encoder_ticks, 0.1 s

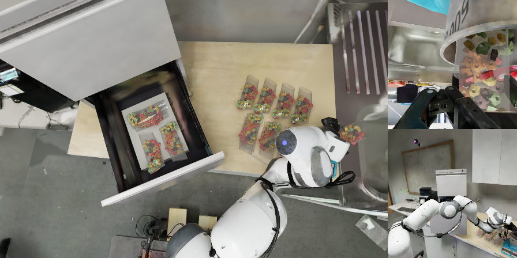R joints -30 56 -23 -69 -50 162 86, 617 -664 137, 19 -79 -58, 98 21 2, 60. Camera 438 -208 952, 24 12 -96, 3 -99 -11
1703,2690,1788,1257,1480,3890,3022,60

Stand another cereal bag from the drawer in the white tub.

1707,2714,1779,1277,1467,3911,3039,60
